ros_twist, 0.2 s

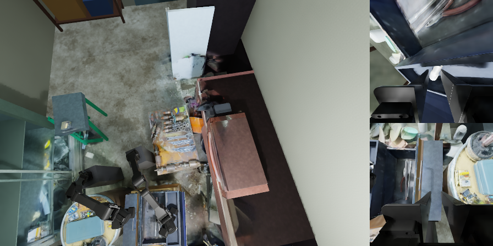R 373 39 287, 38 -16 -91, -33 -94 2, 20. L 580 283 145, 54 -10 -84, -56 70 -44, 24. Camera 292 529 1458, -28 12 -95, 41 91 0

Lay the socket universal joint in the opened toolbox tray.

right_twist: {linear: {x: 0.000, y: 0.000, z: 0.000}, angular: {x: 0.00, y: 0.00, z: 0.00}}
right_gripper: {position: 0.020}
left_twist: {linear: {x: -0.004, y: 0.002, z: 0.010}, angular: {x: 0.00, y: 0.00, z: 0.00}}
left_gripper: {position: 0.026}
